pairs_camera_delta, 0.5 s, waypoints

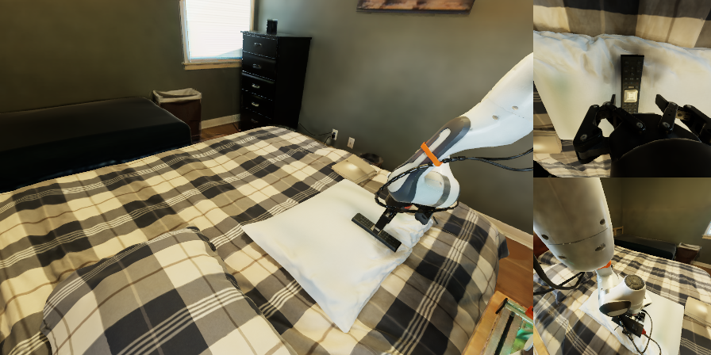R 417 185 952, -20 77 60, -68 34 -65, 88. Camera 758, 7 -85 -53

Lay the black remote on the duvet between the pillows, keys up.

position x=-5 y=+18 z=+28 rotation rx=+0.8 ry=+0.1 rz=-0.1 grip=+1
